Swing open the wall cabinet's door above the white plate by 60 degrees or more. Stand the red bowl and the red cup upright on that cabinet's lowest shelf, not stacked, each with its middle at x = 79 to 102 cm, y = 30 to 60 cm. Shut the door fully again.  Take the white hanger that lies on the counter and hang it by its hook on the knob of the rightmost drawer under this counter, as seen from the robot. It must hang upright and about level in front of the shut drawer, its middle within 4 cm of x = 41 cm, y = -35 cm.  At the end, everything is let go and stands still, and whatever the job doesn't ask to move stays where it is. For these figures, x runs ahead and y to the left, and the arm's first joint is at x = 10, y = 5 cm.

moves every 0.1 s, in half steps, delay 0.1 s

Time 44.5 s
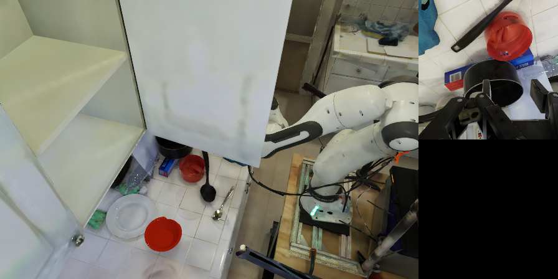C548 R513742464452583528436489424047e636643400

R456552512544534513500
R445552506542534515500e368602338
R436552503542536515500e373638322
R452538510537530512500e405628347
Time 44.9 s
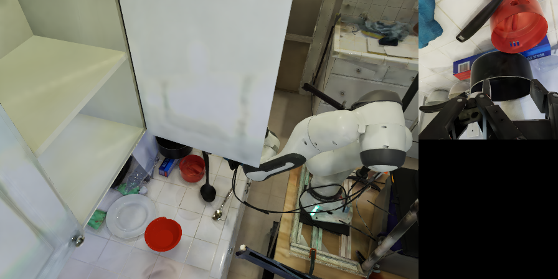C548 R505751463453575547426497432047e618648387

R452540513534530512500e412644354
R447540517532530510500
R446536516530528510500
R439542514527528510500
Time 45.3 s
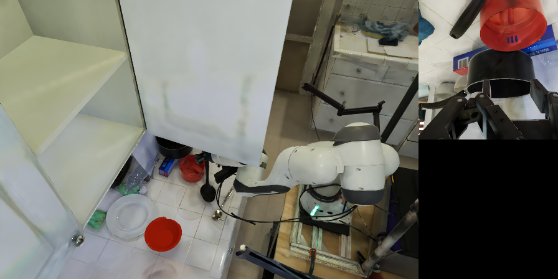C548 R495759461457567561418501442047e604665369

R435546513524528510500
R432550513524528510500
R446538516520522509500
R450536518520520509500
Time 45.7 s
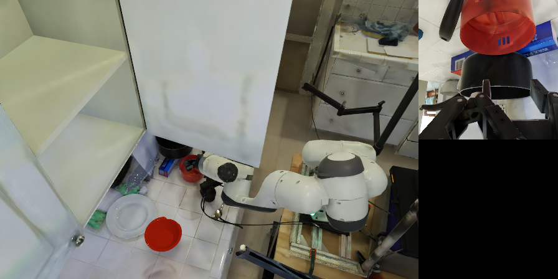C548 R485766459463561570413502452047e597681360

R457532519517518509500
R460532516514518509500
R463530514514516509500
R471526514513512507500
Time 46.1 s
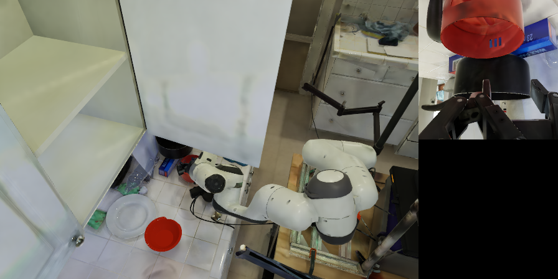C548 R480770459466558574410502457047e593692357

R477522514511510506500
R483520514510510507500
R484520515508510506500
R486520514508508506500
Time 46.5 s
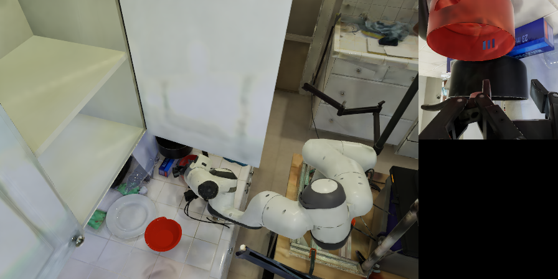C548 R476772459468555577408502461047e590699355

R486520514508508506500
R488520514506508506500
R491518514506508506500
R494516514506506506500
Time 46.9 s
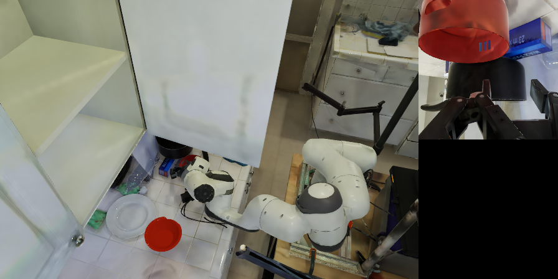C548 R474774459469554578407501462047e589703355

R497512514504506504500
R501512513504504504500
R503510514504504504500
R504510513504504504500
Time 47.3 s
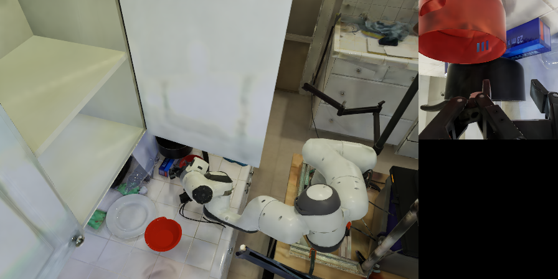C548 R473774459469553579407501463047e588704355

R504510513504504504500
R503510511506504503500
R501506510
R500502506
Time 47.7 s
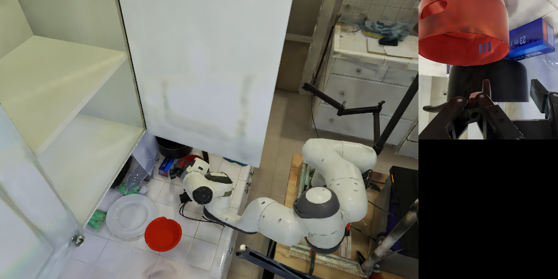C548 R474775460470552580407500465047e588707354

hold
hold
R500498497
R500498497
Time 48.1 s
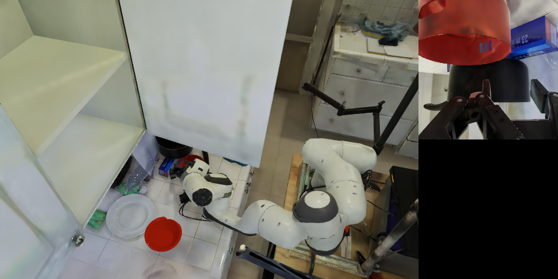C548 R473776461470550581406500465047e588709354

hold
hold
hold
hold
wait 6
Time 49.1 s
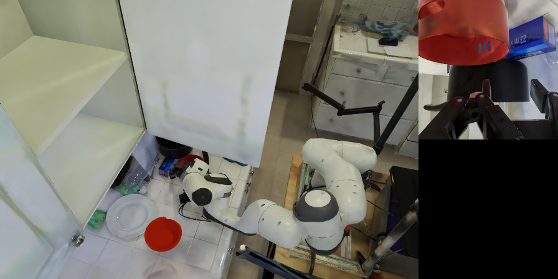C548 R473775460470551580406500465047e588709354

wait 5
R497522514
R494538525
R490552532
R482552531
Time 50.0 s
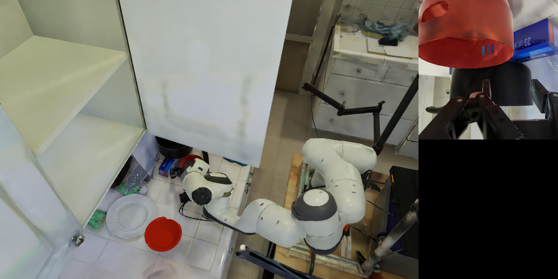C548 R474778462471552581406501466047e587709355

R477540522
R477534514501496504500
R479530507501496504500
R480530502503494506500
